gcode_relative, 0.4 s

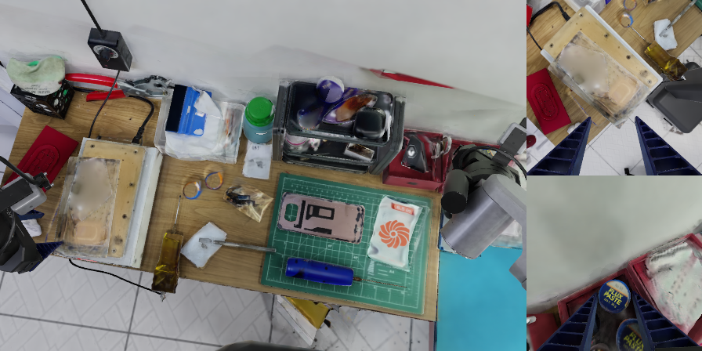R 519 -387 44, 65 -33 -68, -45 -89 0, 46. L 256 370 172, 30 -30 -91, -71 -70 0, 57. Camera 168 9 961, 27 3 -96, 13 -99 0

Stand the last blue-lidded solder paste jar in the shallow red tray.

T1 G91 G1 X-3.0 Y0.8 Z17.2 A0.0 B0.0 C0.0 S45.2
T2 G91 G1 X0.0 Y0.0 Z0.0 A0.0 B0.0 C0.0 S57.7
